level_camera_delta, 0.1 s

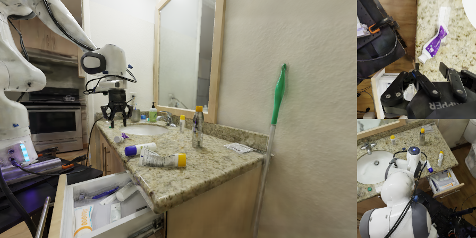R -276 139 669, 0 100 5, 77 -4 63, 50. Camera 229, 1 15 99, 100 -4 0

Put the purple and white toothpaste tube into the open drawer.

R498500560496544501501
